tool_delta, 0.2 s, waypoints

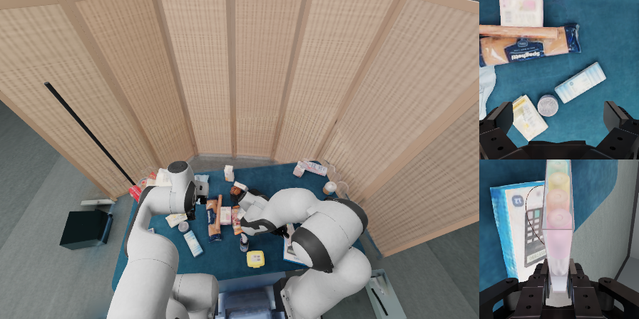R 243 1036 325, 70 62 -37, 62 -78 -13, 15. L -213 850 388, 0 100 -3, 5 -3 -100, 85. Camera 1166, 0 77 63, 100 0 0

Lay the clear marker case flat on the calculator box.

R493502511494482505486
